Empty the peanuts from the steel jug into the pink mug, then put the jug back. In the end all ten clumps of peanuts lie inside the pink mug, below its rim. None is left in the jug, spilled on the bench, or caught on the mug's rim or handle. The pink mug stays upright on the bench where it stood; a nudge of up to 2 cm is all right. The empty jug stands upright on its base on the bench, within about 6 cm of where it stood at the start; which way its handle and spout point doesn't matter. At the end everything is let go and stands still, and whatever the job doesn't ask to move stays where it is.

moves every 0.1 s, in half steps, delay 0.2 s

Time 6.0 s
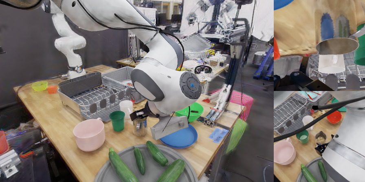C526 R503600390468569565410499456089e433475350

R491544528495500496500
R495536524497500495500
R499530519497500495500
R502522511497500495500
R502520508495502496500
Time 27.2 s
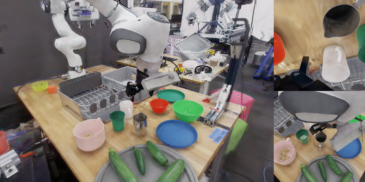C526 R502583398485594531411501454089e416458346

R496494477493504500500
R494490482493504500500
R495488484493502500500
R496488489
R496490493
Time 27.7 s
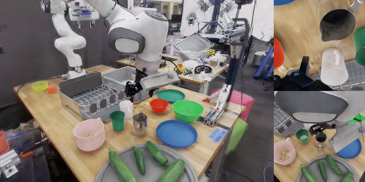C526 R502583396486595529410500456089e415457346

R495494496
hold
hold
hold
hold
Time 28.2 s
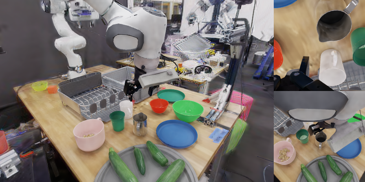C526 R501581395486595527410500456089e414456345

hold
hold
hold
hold
hold
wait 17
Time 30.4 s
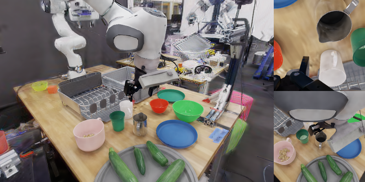C526 R501581395486595527410499456089e414457345

done
